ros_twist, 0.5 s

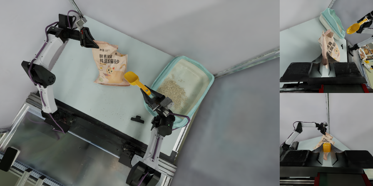R 400 -162 343, 40 87 30, 91 -40 -5, 21. L 546 238 184, 29 -94 -17, -73 -33 60, 12. Camera 313 -176 907, 11 4 -99, 44 -90 1

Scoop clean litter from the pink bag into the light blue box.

right_twist: {linear: {x: -0.011, y: 0.010, z: 0.011}, angular: {x: -0.04, y: 0.00, z: -0.03}}
right_gripper: {position: 0.000}
left_twist: {linear: {x: -0.034, y: -0.005, z: 0.038}, angular: {x: 0.06, y: -0.19, z: -0.01}}
left_gripper: {position: 0.000}
